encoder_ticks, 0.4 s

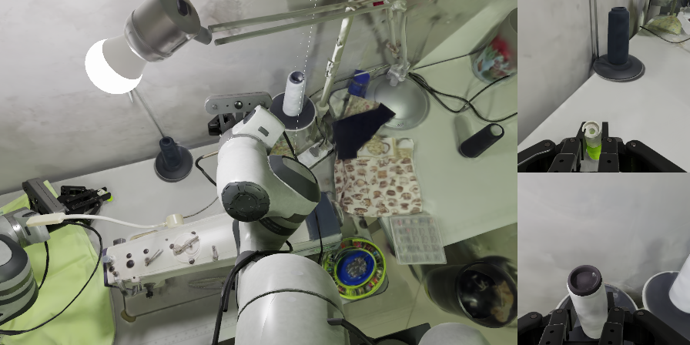R joints -83 -40 104 -136 -5 190 54, 641 -91 184, 81 -14 -57, -17 -99 0, 34. L joints -98 -71 118 -126 3 163 97, 606 314 -17, 42 -73 -53, -87 -50 0, 18. Camera 226 -30 831, 37 -9 -93, -25 -97 0
1098,1591,3227,505,1987,4208,2665,34,929,1236,3389,618,2084,3905,3151,18

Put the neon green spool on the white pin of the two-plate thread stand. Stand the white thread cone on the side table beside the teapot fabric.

1109,1601,3213,506,1981,4198,2661,0,941,1246,3380,611,2083,3898,3146,0
